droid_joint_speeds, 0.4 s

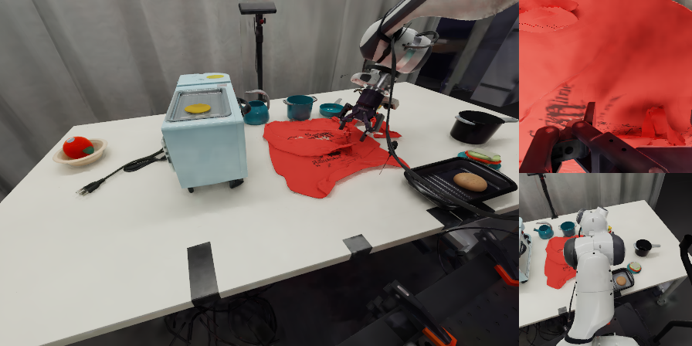R joints -24 58 0 -69 26 107 -138, 650 -186 20, -10 49 -87, -98 -19 0, 89. Camera 159 382 404, 72 -30 -62, -41 -91 -3

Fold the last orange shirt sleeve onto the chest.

[0.00, 0.00, 0.00, 0.01, 0.00, -0.01, 0.01, 0.00]
